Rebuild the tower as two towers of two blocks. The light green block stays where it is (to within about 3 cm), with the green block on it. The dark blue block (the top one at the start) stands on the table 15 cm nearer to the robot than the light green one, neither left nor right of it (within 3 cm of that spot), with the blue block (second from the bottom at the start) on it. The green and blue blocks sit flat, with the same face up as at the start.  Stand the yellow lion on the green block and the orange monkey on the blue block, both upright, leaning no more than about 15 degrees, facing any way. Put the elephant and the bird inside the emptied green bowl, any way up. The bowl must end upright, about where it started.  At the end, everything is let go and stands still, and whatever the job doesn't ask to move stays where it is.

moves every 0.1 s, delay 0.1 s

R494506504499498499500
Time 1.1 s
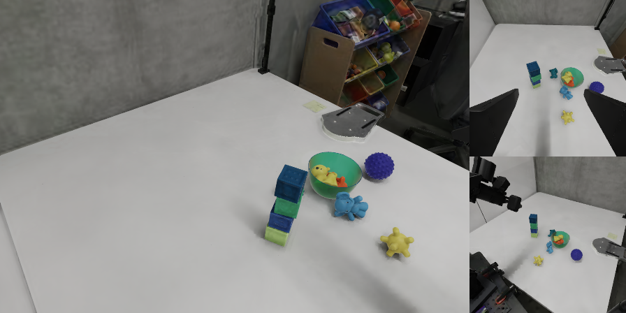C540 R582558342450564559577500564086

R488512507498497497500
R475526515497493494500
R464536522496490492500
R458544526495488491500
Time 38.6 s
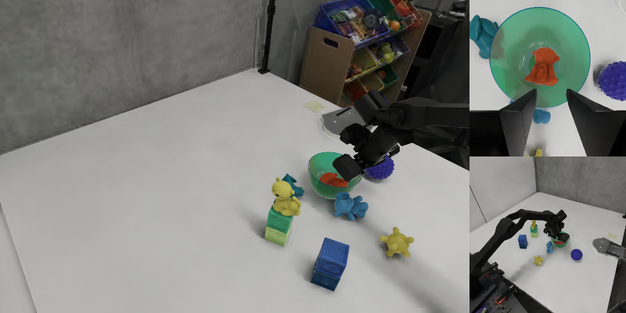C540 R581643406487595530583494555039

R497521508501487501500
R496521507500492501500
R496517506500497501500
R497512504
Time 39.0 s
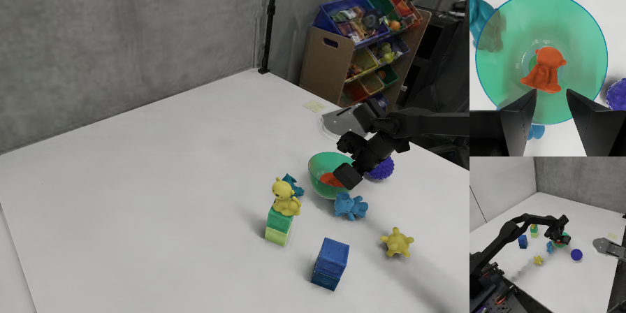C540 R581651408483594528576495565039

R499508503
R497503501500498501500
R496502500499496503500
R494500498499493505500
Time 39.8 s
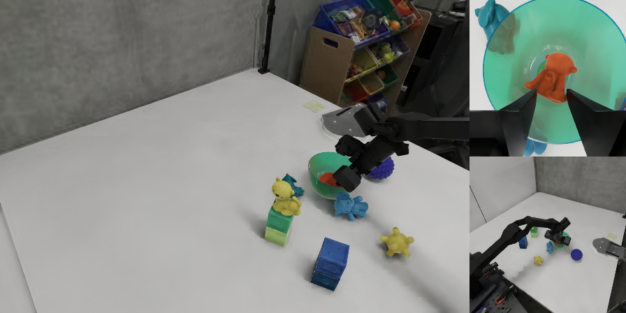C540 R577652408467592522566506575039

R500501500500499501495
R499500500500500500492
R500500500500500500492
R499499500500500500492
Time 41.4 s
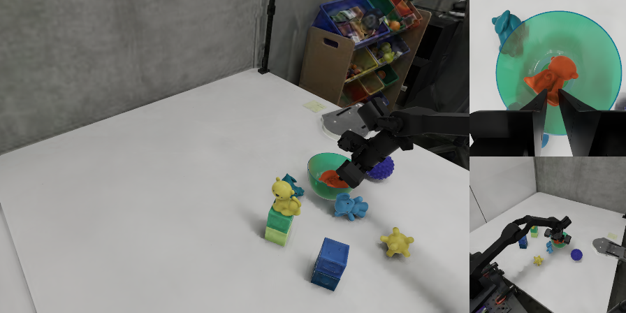C540 R576641407466591523568508572012

R500443499500521504500
R509449494498527505500
R517457490497528505500
R531474482495528502500
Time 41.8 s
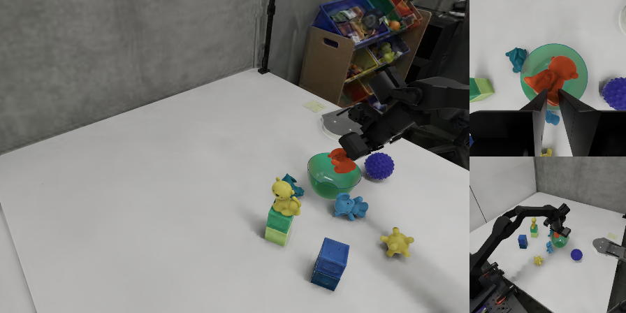C540 R579624405470590531587513548012

R541486476493527500500
R549498471492527499500
R553505468492527498500
R551511464494527497500
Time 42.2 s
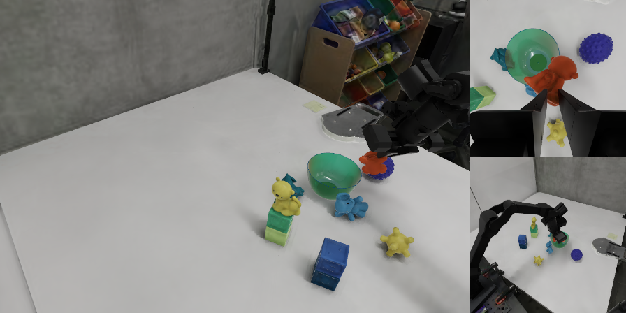C540 R597621394484594531599514510012

R548515463495527496500
R541523461498526495500
R536527459500526495500
R530532458504525495500
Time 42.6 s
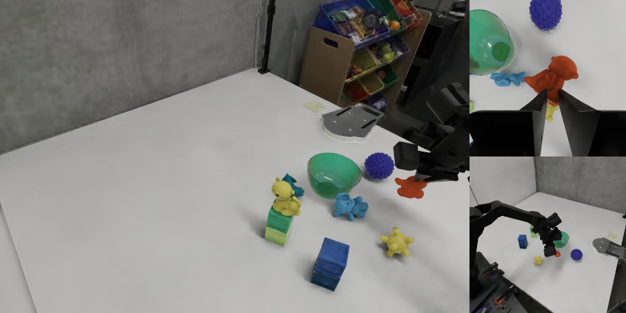C540 R614629378502595530596506474012

R527535459506523494500
R518535471505515496500
R510532484503509498500
R503523495502503499500
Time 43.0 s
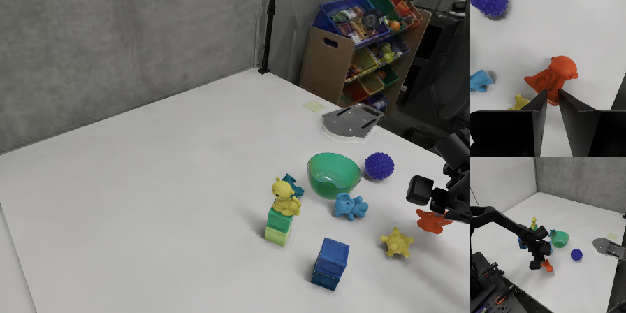C540 R622642366515593534588503453012

R501515499
R500506500
hold
hold
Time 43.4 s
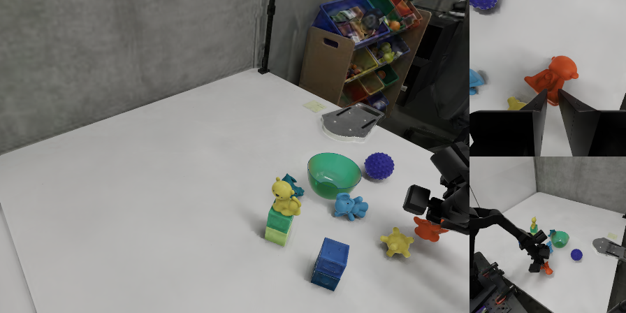C540 R622646365516593534587503452012

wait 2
R500504500501500501500
R500508500503500502500
R501514499503500502500
R500516499503500502500
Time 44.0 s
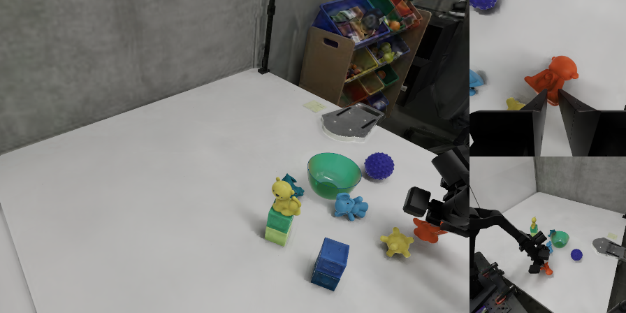C540 R622649365515592537587506452012

R500514500
R500511499
R499507500
R499505499
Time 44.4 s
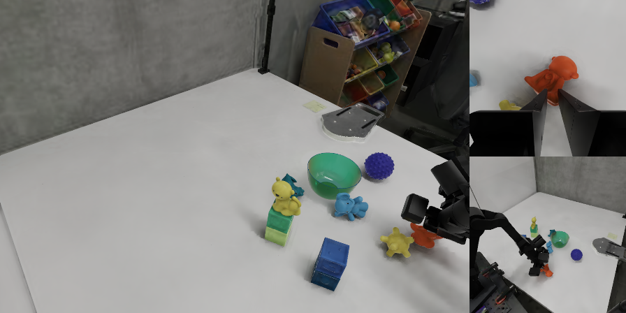C540 R622653365514591538587507452012

R500502500500499501528
R501502499500500500528
R501501500500500500518
hold
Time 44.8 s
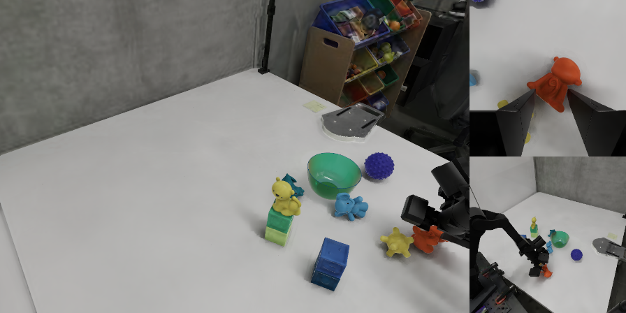C540 R622654365513591539588507452040

hold
hold
hold
R501499501496500502505
R503499501493500503505
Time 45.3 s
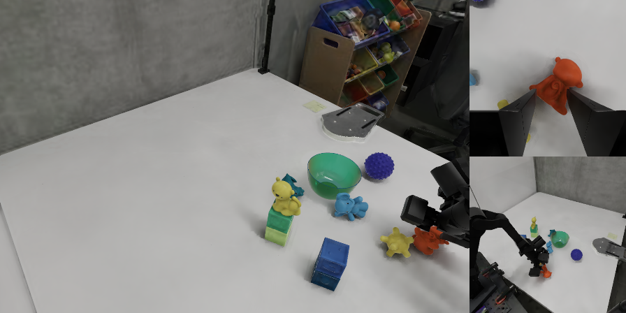C540 R623653365513592538587508452040

R506498502485501508515
R509497503478502511512
R511498505475504516516
R511502503474506518508
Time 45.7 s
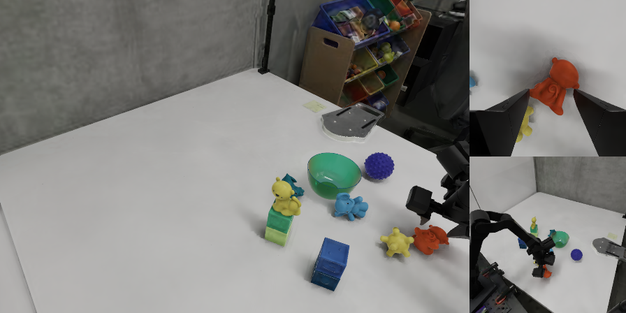C540 R626653366499599511585506447060

R513508505476508521508
R513513504477509523500
R511518502482509520500
R507520501487508517500
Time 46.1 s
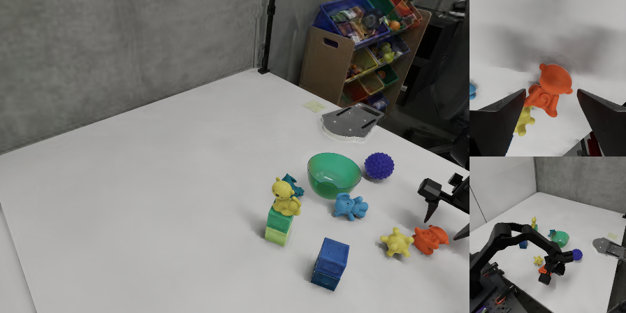C540 R631657368469594483574512434067

R500517499493505509500
R497511498498502503500
R497505499500500500495
R500502499500500500495
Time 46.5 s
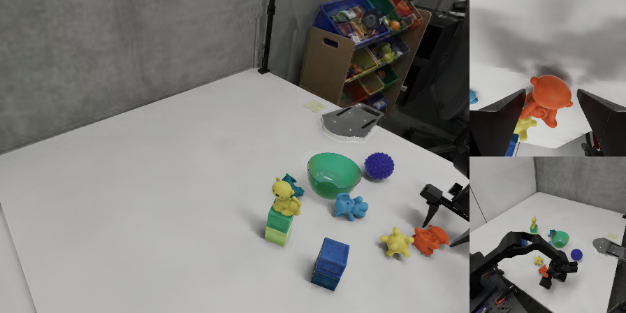C540 R631663368462590481570515430065

R501500500500500500492
R500500499499500500492
R500500500500500500492
R500500500500500500492
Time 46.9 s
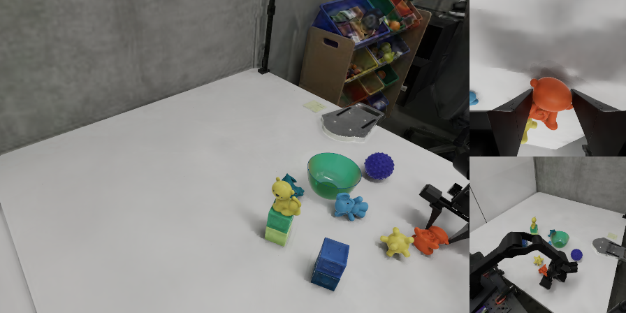C540 R631663368461590480570515430051

R500501499500500500492
R500500499500500500492
R500500501500500500492
R500500500500500500495
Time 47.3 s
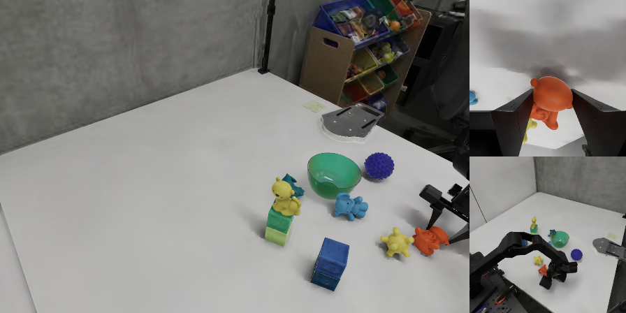C540 R631663368461590480570515430045

R500500500500500500492
R500500500500500500495
R500500499500500500495
R500494500500500500506
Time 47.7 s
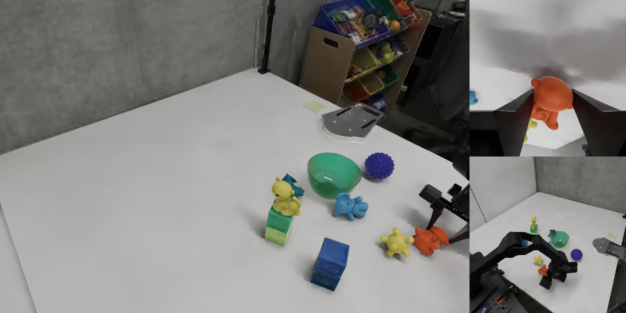C540 R631663368461590480570515430044

R500488500
R498474499504497499500
R495463496507494499500
R487456488518485497500
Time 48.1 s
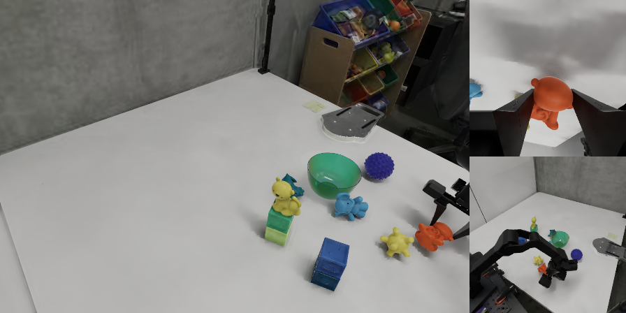C540 R630654367463591482572517433044

R480454481527477496500
R472456477534470495500
R468457478536468494500
R461464478536466495500
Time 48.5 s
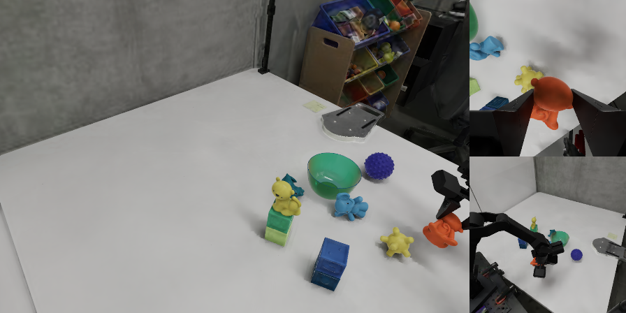C540 R620635359470595510592531476044

R455468481536465496500
R448474483537464497500
R443478485537464498500
R438482486538465500500
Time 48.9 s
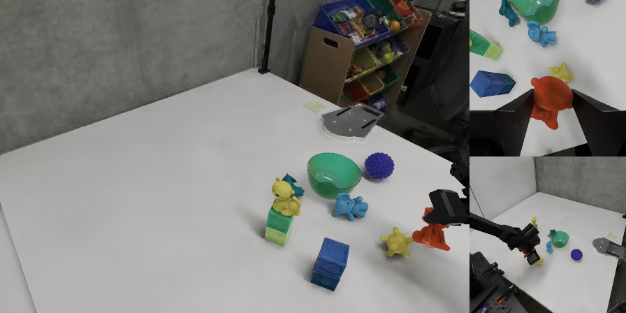C540 R599624352461583540589523538044

R436483486538466502500
R435484485538468503500
R435483486538471505500
R436485486537475507500
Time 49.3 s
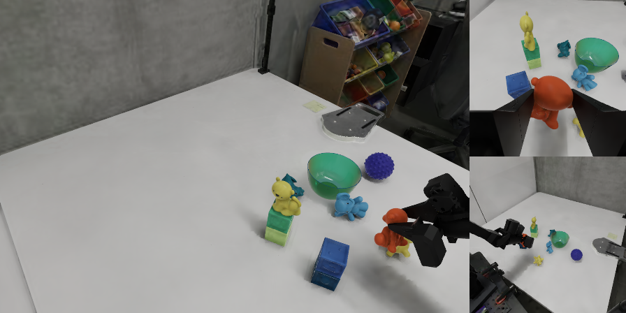C540 R573618346436555554561494579044

R438485486537478508500
R456499490526486506500
R473512494516492504500
R490517498506497502500
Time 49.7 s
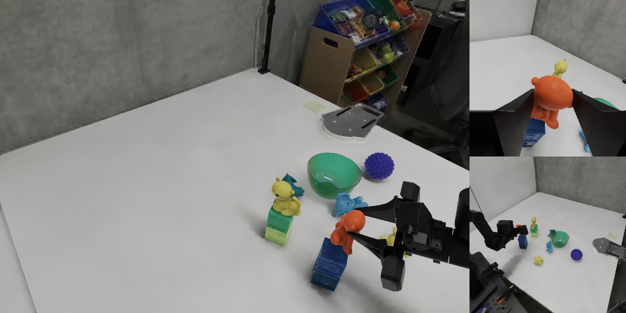C540 R555618342420529553544467584044

R496513499
R499506501
R499502501
hold
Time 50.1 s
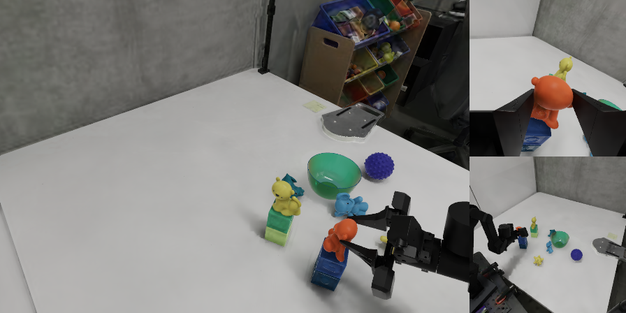C540 R554621342420527553543466583044

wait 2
R500506499501500501500
R501514499502500502500
R501513499
R500508499
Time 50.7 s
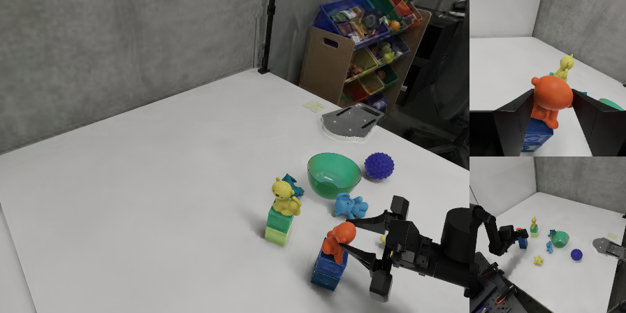C540 R554625342419525553544465583044

R500503500500500500532
R500501501500500500532
R500500500500500500521
hold
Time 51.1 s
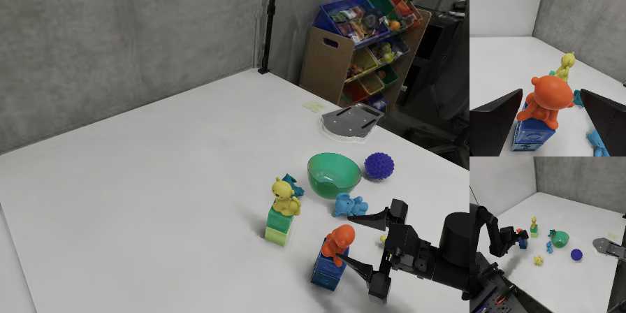C540 R554626342419525553544465583077

hold
hold
hold
R504498498
R508496495
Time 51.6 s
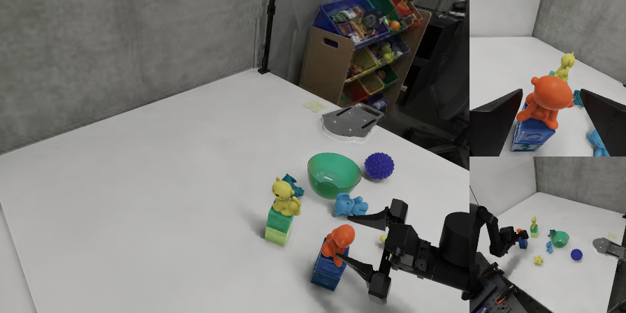C540 R555626342419525553544465583076

R517492489499500499500
R524489485
R527494496496502492495
R527500510492504485495
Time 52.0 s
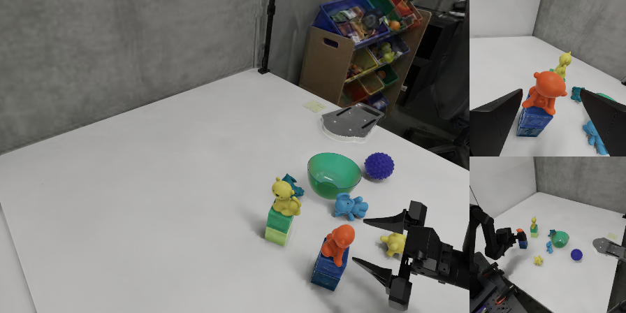C540 R563621338420527554544465583072

R527508530487506479492
R527514543483507476492
R527511553482507477492
R527512554480506478492
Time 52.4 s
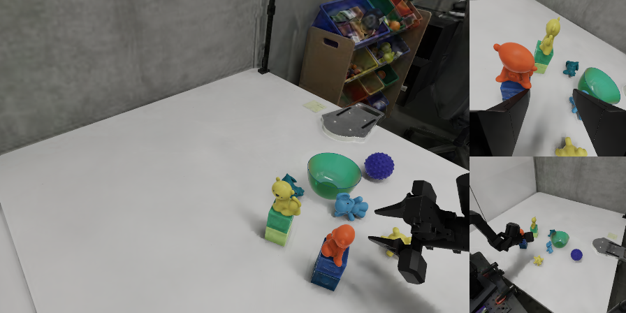C540 R575627356442566548542473587055

R527512554478505481492
R527512554477504483495
R526512554475503486500
R526513554474502488500
